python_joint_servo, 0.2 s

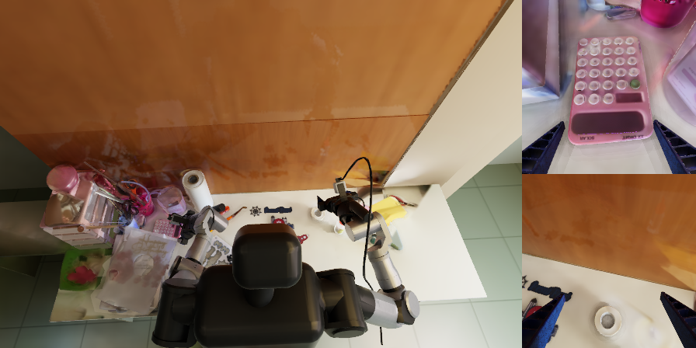R joints 0 -48 -13 -127 -50 60 -84, 448 -316 249, 80 21 -56, 26 -96 1, 103. L joints -34 14 -17 -61 -26 91 -15, 410 388 15, 12 75 -65, 99 -15 1, 98. Camera -114 -16 1353, 52 -1 -85, -4 -100 -2
right.servo_j([-0.002, -0.836, -0.228, -2.222, -0.872, 1.053, -1.473])
right.gripper.move(0.103)
left.servo_j([-0.601, 0.249, -0.292, -1.059, -0.446, 1.585, -0.254])
left.gripper.move(0.098)

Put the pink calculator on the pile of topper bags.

left.servo_j([-0.607, 0.268, -0.326, -1.045, -0.421, 1.579, -0.272])
left.gripper.move(0.099)
